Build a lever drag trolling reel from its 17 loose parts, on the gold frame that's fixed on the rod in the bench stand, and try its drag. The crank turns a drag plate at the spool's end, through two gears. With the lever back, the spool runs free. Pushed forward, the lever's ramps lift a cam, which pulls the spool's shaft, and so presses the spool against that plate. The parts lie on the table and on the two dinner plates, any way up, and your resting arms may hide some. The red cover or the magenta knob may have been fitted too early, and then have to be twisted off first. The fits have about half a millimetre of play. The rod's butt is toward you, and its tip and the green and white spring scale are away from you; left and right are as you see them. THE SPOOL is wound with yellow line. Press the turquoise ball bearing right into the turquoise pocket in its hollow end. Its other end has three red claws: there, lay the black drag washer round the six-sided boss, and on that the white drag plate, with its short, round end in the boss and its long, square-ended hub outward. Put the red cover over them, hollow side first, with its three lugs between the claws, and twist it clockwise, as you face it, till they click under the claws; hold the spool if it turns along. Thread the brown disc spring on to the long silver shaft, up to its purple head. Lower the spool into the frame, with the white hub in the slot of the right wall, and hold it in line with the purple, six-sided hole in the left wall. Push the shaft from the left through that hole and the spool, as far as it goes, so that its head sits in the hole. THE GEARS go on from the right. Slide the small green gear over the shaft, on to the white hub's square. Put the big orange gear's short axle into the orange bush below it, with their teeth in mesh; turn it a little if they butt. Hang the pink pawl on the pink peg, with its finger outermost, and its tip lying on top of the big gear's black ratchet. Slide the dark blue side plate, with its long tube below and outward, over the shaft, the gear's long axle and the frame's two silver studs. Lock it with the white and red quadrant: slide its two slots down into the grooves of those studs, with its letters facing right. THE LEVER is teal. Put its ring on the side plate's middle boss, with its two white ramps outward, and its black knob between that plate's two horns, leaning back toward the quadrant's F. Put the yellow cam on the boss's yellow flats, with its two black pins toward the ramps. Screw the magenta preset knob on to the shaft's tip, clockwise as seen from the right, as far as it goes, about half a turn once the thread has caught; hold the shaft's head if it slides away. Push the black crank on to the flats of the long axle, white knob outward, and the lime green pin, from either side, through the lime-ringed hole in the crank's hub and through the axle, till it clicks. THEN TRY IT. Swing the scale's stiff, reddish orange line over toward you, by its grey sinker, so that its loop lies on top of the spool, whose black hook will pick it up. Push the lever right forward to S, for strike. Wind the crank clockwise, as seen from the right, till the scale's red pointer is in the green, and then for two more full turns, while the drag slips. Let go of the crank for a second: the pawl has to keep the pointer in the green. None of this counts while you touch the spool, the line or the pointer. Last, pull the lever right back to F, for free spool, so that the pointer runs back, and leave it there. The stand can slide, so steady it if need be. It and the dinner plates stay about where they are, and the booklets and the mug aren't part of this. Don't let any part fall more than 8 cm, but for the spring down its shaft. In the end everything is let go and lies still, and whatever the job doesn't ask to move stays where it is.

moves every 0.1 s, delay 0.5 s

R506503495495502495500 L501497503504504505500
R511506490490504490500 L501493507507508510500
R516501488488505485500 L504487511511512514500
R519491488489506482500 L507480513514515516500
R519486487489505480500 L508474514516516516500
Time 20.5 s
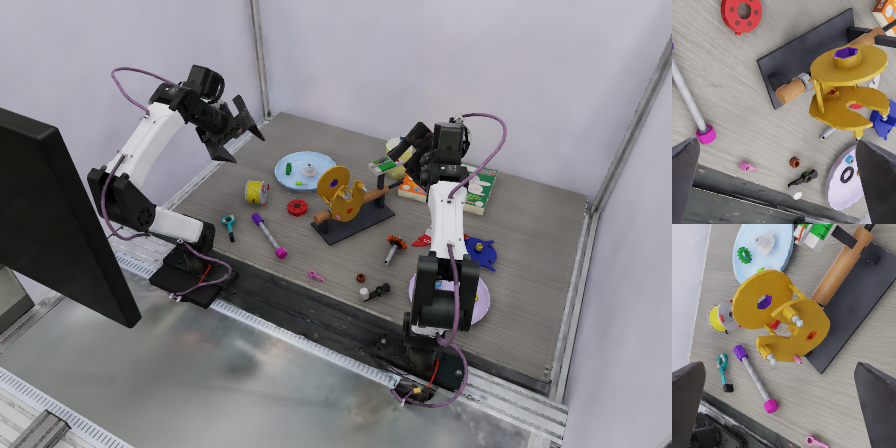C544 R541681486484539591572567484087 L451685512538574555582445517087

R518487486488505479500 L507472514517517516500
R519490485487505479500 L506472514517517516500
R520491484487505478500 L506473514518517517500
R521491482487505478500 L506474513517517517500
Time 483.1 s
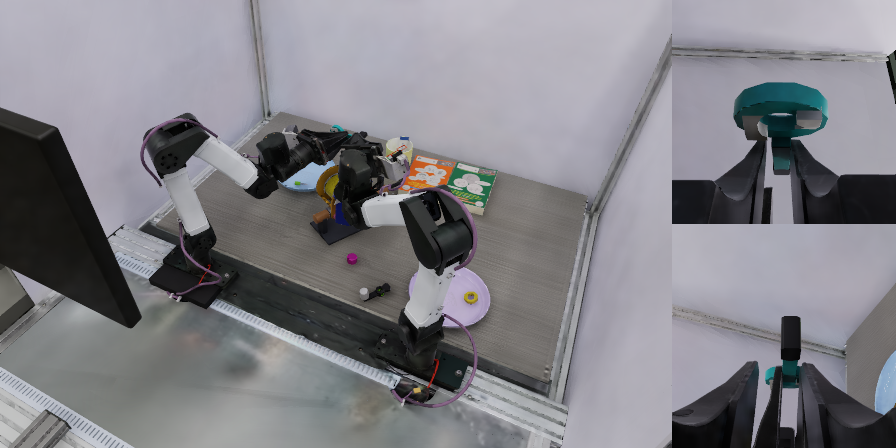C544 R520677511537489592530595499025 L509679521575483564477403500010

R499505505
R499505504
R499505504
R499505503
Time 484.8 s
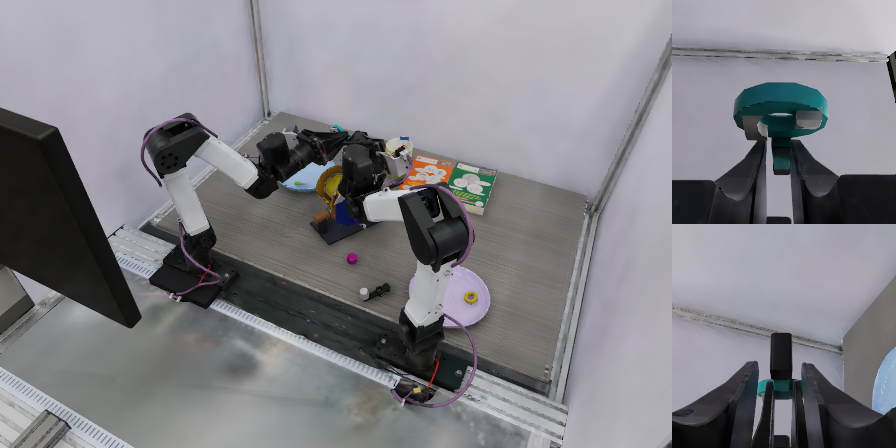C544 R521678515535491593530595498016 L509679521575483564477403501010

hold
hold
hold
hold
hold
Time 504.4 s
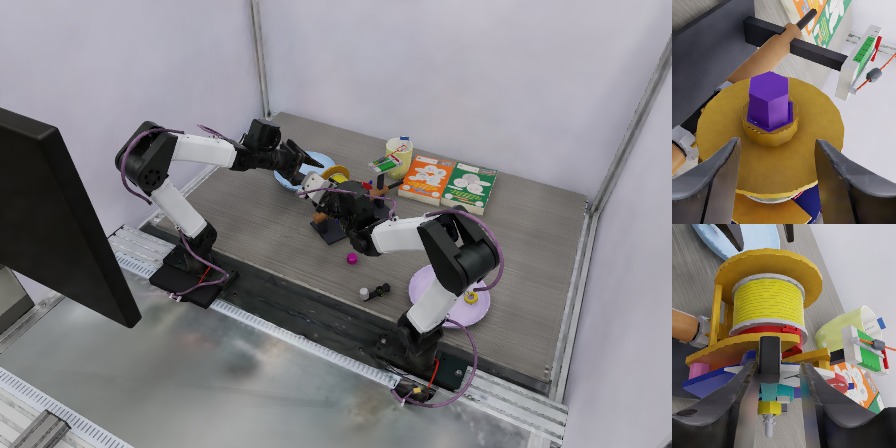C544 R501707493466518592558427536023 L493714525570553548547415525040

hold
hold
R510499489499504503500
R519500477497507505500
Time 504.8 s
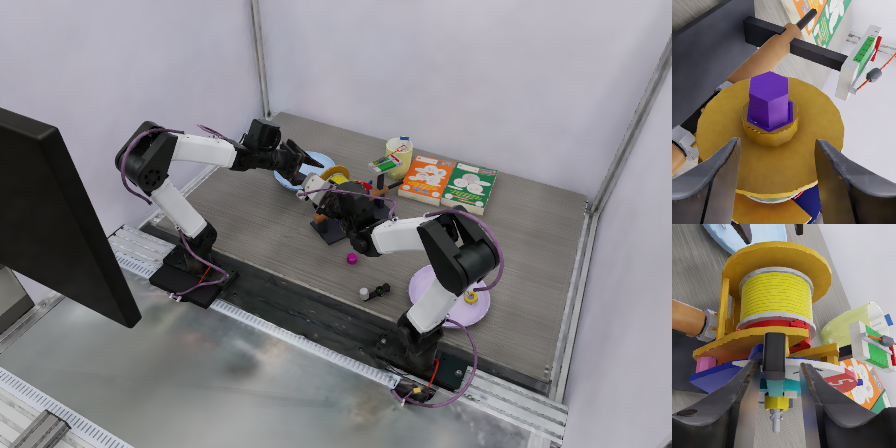C544 R501709492465519592558428537023 L493714525570553548547415525040

R522500474497508505500
R524500476496513508500
R524506481494516510500
R527516484491520512500
R530519485491522513500
R531518486491523514526
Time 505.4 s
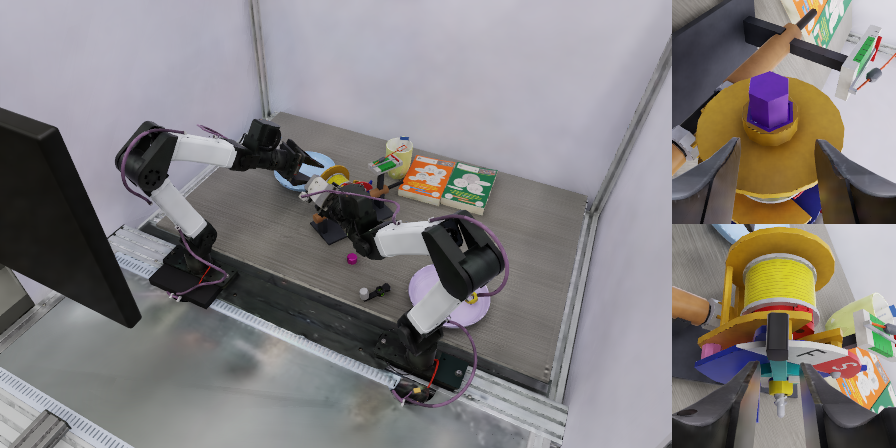C544 R503709489466520592561430537023 L493714525570553548547415525040

R530517486491524515526
R530516485491524515519
R529516485491524515500
R529515485492524515500
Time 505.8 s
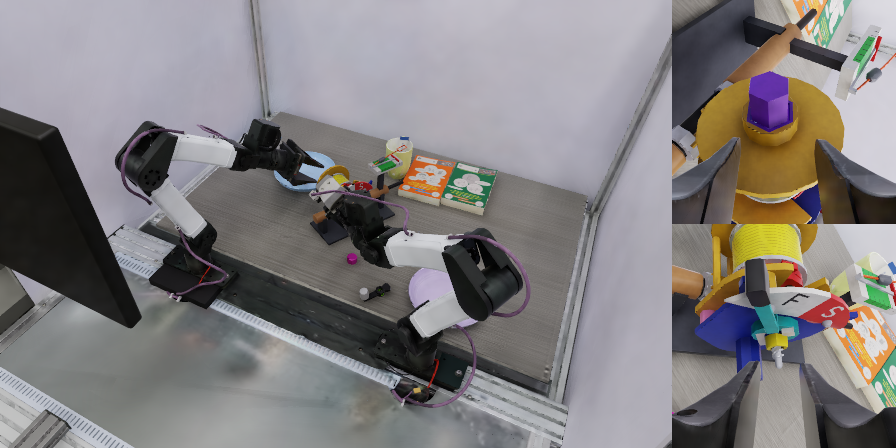C544 R511710483478521595574440530023 L493714525570553548547415525040

R529514485492524515500
R529512486493524515500
R530509487493525516500
R530506488493525516500
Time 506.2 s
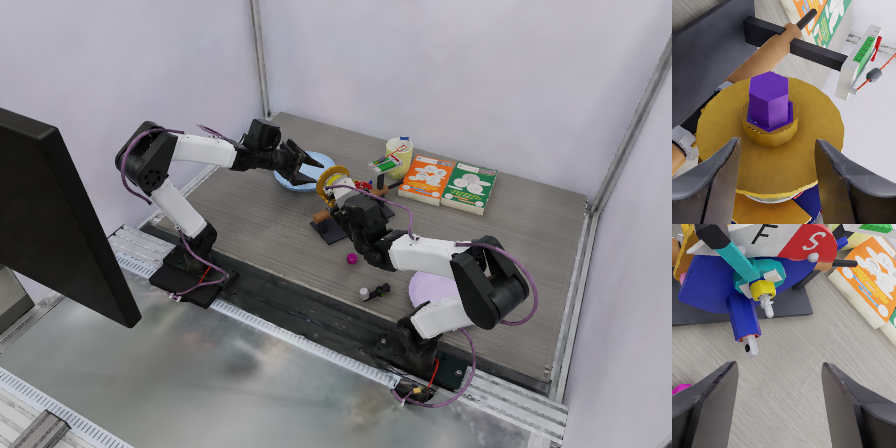C544 R519714479494527596587454518048 L493714525570553548547415525040

R531503489494526516500
R530502489494525516500
R529503488494525515500
R529503488494525515500
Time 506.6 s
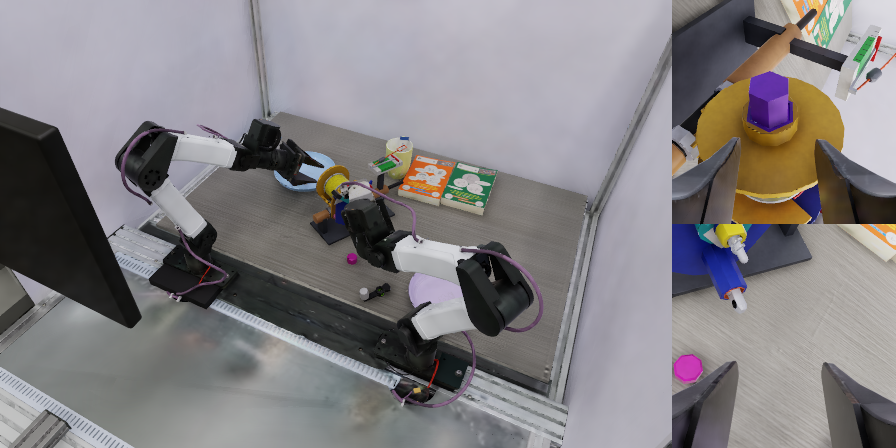C544 R526720474507536593595468505048 L493714525570553548547415525040

R527503488494524514500
R527503488494523514500
R526504487493522515500
R524504487493521515500
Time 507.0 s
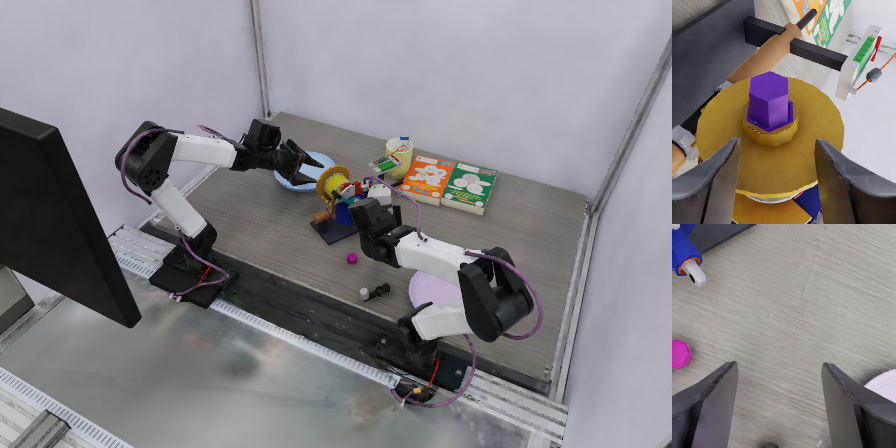C544 R534724471521545587598484485048 L493714525570553548547415525040

R522504487493521516500
R520505487493520516500
R520505488492520516500
R520506488492519515500
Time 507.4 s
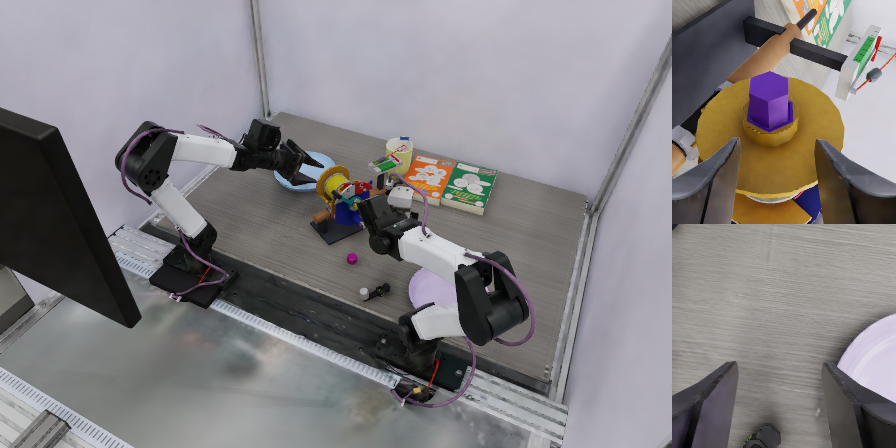C544 R543727467533555577593496463048 L493714525570553548547415525040

R520506488492519515500
R519507488492518515500
R519507488492518516500
R519506488492518516500
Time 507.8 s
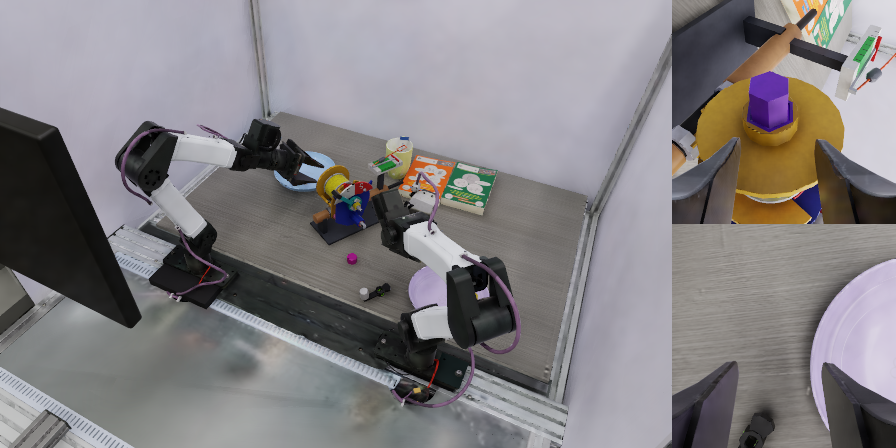C544 R551730463539565565582507443048 L493714525570553548547415525040

R518505489492517516500
R518505489492517515500
R518505489492517515500
R518506489492517515500
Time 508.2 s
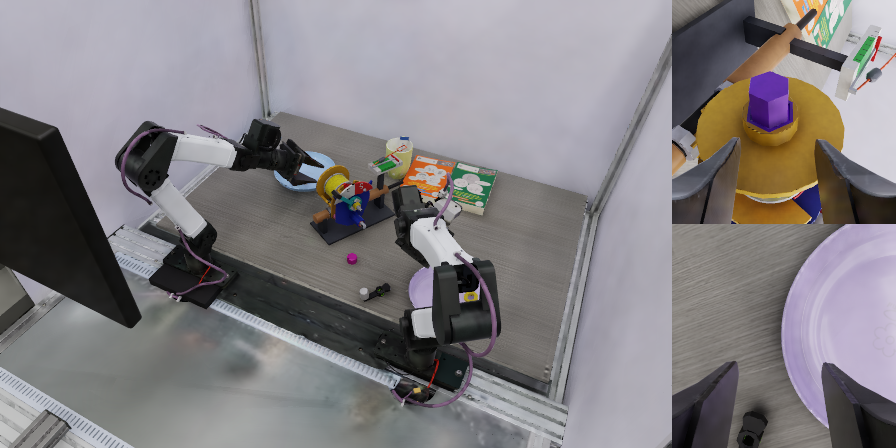C544 R559733458541575551566514426048 L493714525570553548547415525040

R518505488492517516500
R518505489492517516500
R518505489492517516500
R518505489492517516500
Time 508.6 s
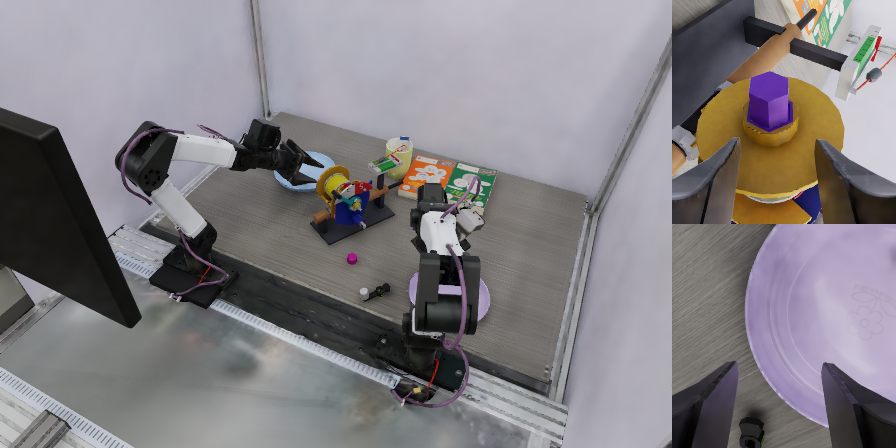C544 R566737454538585537546518413048 L493714525570553548547415525040

R518505488492517516500
R518505487492518516500
R517505487492518516500
R516505488492516515500
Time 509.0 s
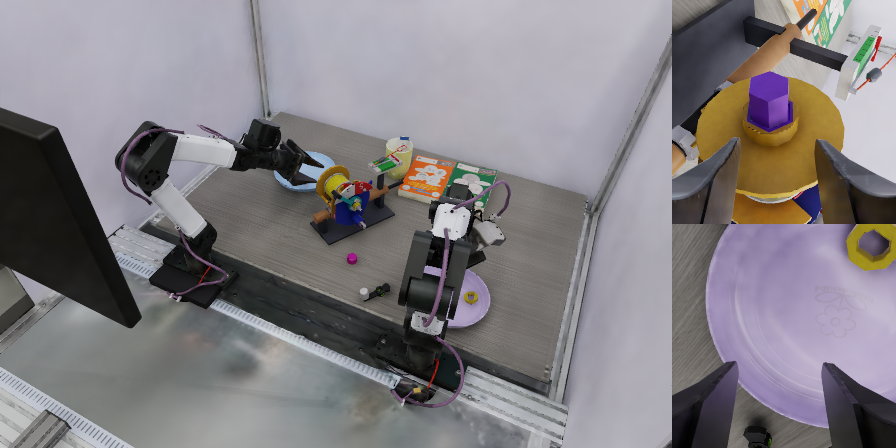C544 R573740450531592524524517404048 L493714525570553548547415525040

R514504490493514513500
R512502492494511511500
R506499494496507507500
R505498494496506506500
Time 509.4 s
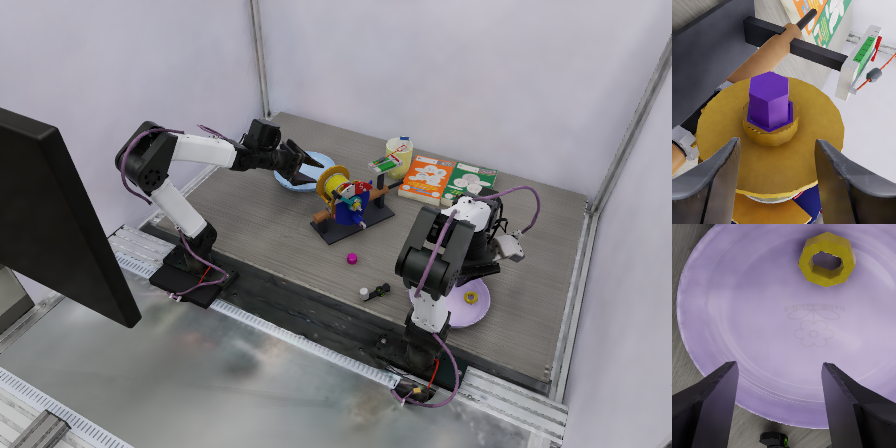C544 R580743446520597512500512401048 L493714525570553548547415525040

R504498494496505506500
R506499494496506507500
R506500493495506507500
R505500493495506507500
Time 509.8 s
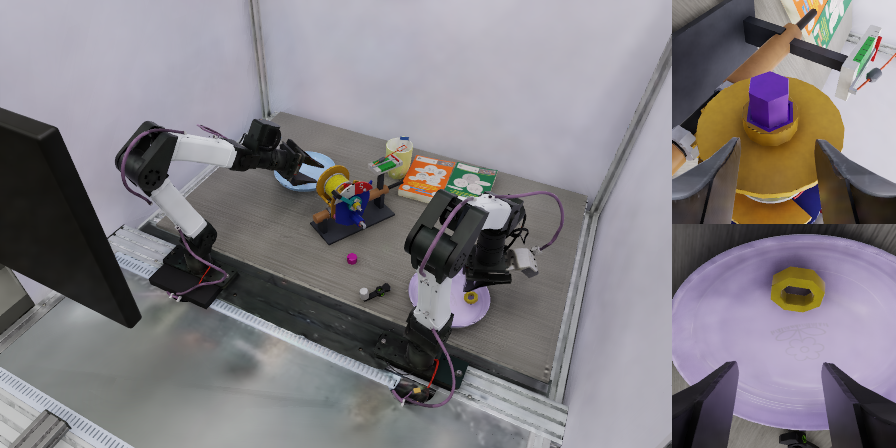C544 R585746443510599505485507401048 L493714525570553548547415525040

R504500493495505507500
R502499494496504505500
R500498495497502504500
R498496496497500503500
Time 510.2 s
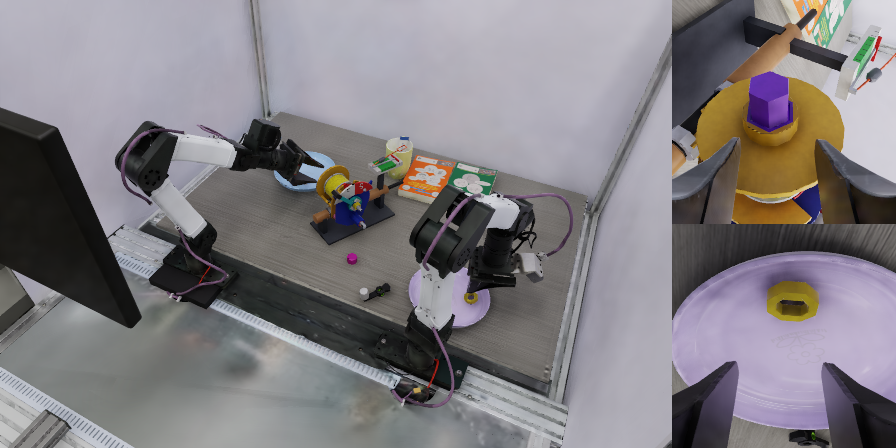C544 R587747442506600504478505402048 L493714525570553548547415525040

R498496497497500503500
R498496496497500502500
R498497496497500502500
R498498496498500502500
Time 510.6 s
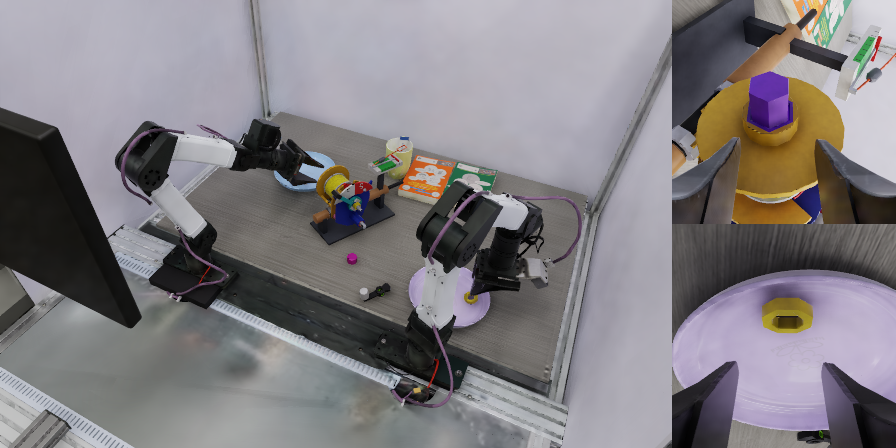C544 R588747441503600502474502404048 L493714525570553548547415525040

R498499497
R499499498
hold
hold
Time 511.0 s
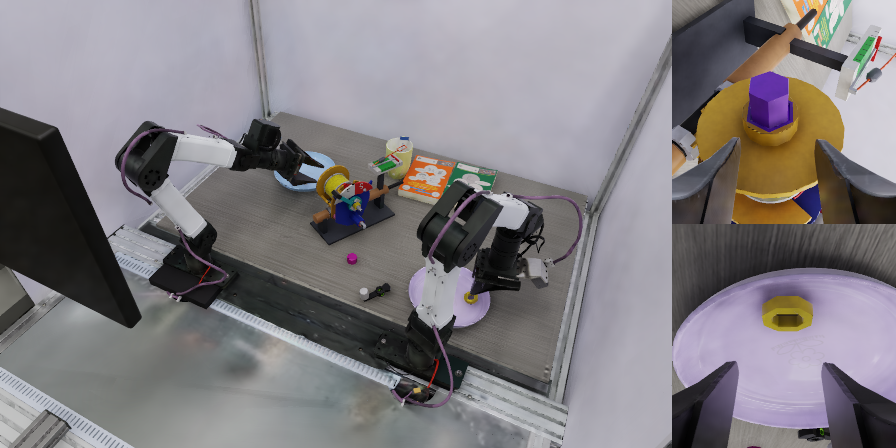C544 R588747441502600502473502404048 L493714525570553548547415525040

hold
hold
hold
R503508502501499498500
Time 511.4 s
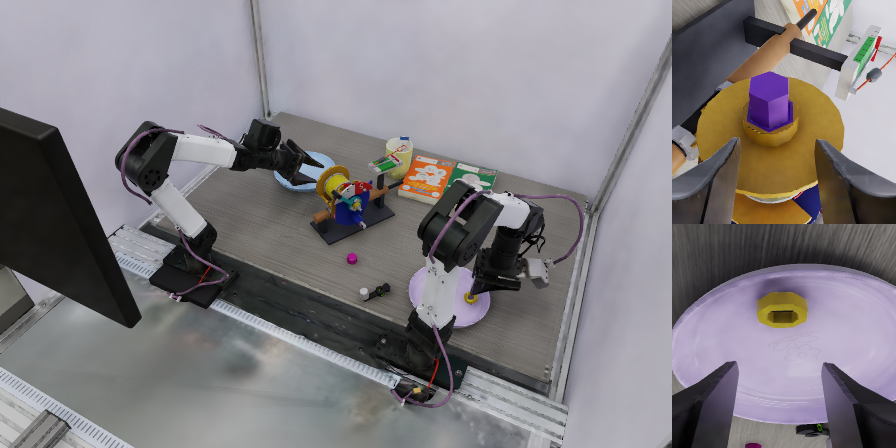C544 R588746441501600500473500404048 L493714525570553548547415525040

R505515503501499497500
R504515502501499497500
R502519500
R500520498
R500520498
R499519497
R499517497499498499500
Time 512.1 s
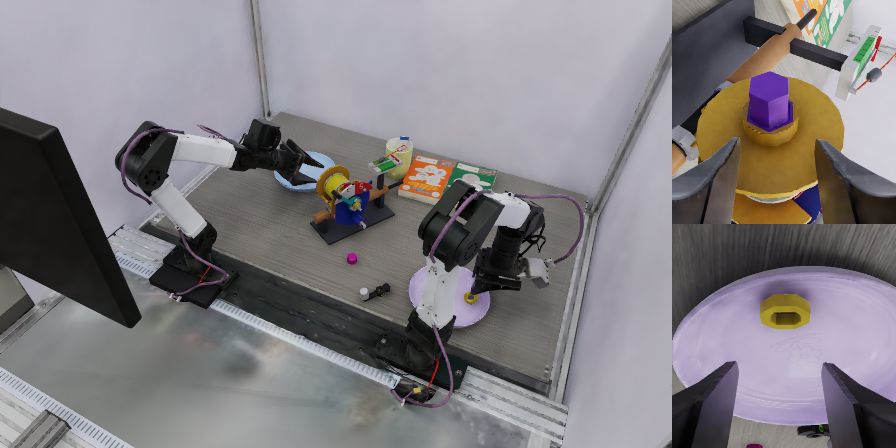C544 R589748441502600501473501404048 L493714525570553548547415525040

R498516496
R497516495
R496516494
R497513494
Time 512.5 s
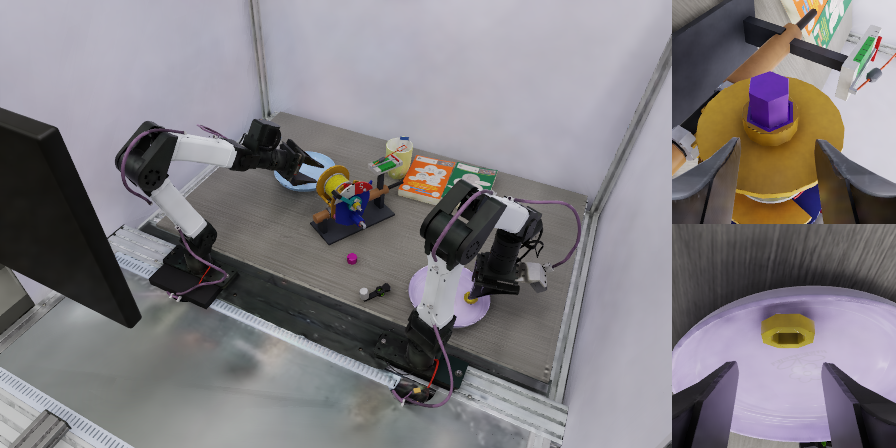C544 R589752441502600501473502404048 L493714525570553548547415525040

R498510496
R499508497
R498507496
R498507495
